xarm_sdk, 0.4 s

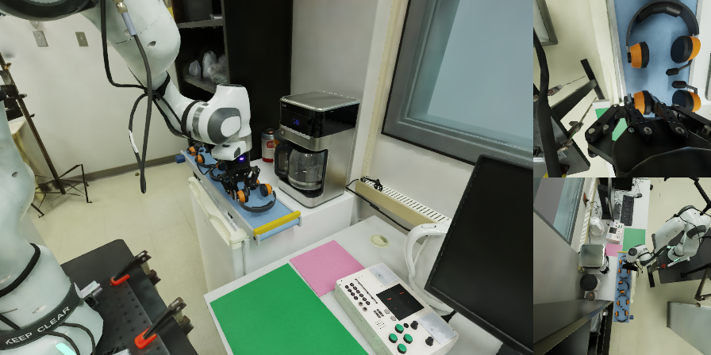R 517 68 231, 1 -1 -100, 95 -31 1, 35. Camera 106 -503 697, 59 64 -50, 73 -68 -1
arm.set_servo_cartesian([517.4, 67.7, 230.7, 179.3, 0.2, 71.8])
arm.set_gripper_position(343)

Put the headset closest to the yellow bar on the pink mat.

arm.set_servo_cartesian([545.7, -8.7, 269.9, 180.2, 0.0, 103.2])
arm.set_gripper_position(0)
